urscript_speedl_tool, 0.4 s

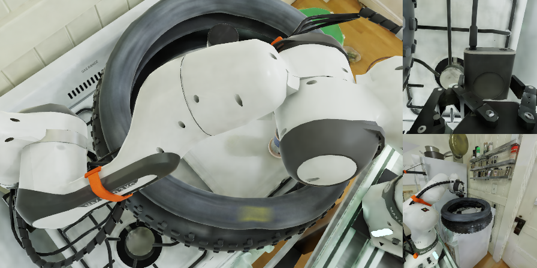R -313 882 222, -1 100 1, -73 0 -69, 79. Camera 962, 0 93 37, 100 0 0

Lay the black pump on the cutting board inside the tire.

speedl(in_tool([0.000, -0.001, -0.093, 0.00, 0.00, 0.00]), a=5)
rq_move(140)
